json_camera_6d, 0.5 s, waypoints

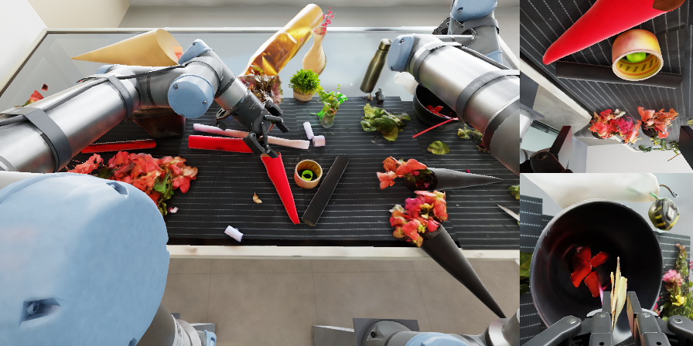R 614 -296 793, 50 22 84, 85 -29 -43, 16. L 60 -79 686, 66 58 47, 37 -80 47, 88. Camera 744, -1 -50 -86
{"right": {"position": [0.614, -0.296, 0.793], "rotation": [-0.146, -0.932, 0.332, 0.854, -0.288, -0.433], "gripper": 0.016}, "left": {"position": [0.060, -0.079, 0.686], "rotation": [-0.652, 0.137, 0.746, 0.366, -0.805, 0.468], "gripper": 0.088}}

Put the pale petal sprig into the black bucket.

{"right": {"position": [0.631, -0.290, 0.817], "rotation": [-0.148, -0.927, 0.343, 0.847, -0.298, -0.440], "gripper": 0.004}, "left": {"position": [0.060, -0.079, 0.686], "rotation": [-0.652, 0.137, 0.746, 0.366, -0.805, 0.467], "gripper": 0.088}}
